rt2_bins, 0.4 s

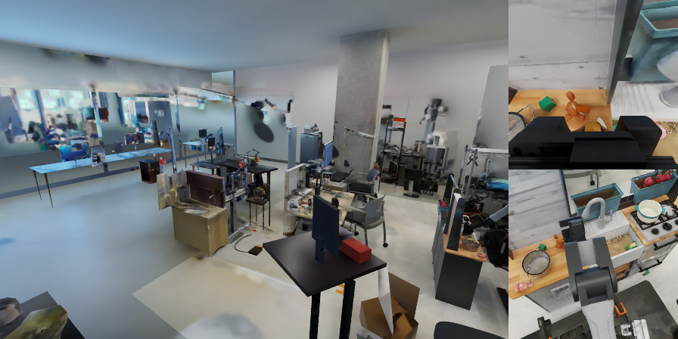R 590 -60 214, 76 11 -64, 6 -99 -10, 27. Camera 1027 2990 1475, 56 -79 -25, -81 -58 0

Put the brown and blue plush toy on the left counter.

0 128 128 119 128 128 128 176
